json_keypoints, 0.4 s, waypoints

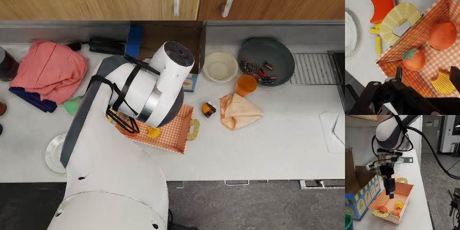R 584 173 139, -20 36 -91, 71 -59 -38, 70. Camera 416 -4 795, 29 9 -95, 30 -96 1
{"arm": {"points": [607.8, 130.5, 248.6, 552.0, 199.8, 156.2, 616.5, 146.6, 121.6]}}

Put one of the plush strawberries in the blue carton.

{"arm": {"points": [625.4, 131.9, 233.7, 555.5, 196.2, 147.5, 615.4, 142.6, 106.3]}}
